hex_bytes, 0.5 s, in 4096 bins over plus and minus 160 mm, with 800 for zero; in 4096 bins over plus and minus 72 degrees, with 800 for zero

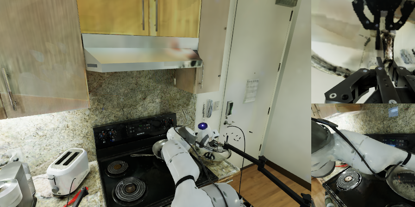R 489 781 1196, 43 79 44, -71 0 70, 14. Camera 903, 0 31 95, 100 0 0

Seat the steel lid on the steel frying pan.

71B7ED6D5800800800FFF
